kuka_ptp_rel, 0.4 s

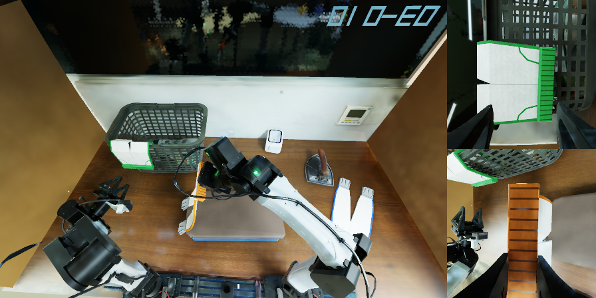R joints 48 87 102 -63 -6 59, 253 54 335, 37 56 -74, -3 -79 -61, 27. L joints 52 92 32 51 76 99, 322 401 200, 92 -40 -3, -3 0 -100, 58. Camera -63 -19 862, 65 2 -76, 1 -100 -2

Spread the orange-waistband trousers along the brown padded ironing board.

R: PTP_REL {A1 -4.27, A2 -5.07, A3 -10.87, A4 0.59, A5 0.73, A6 -6.32}
R: GRIP(0.0)
L: PTP_REL {A1 0.00, A2 0.00, A3 0.00, A4 0.02, A5 0.00, A6 -0.10}
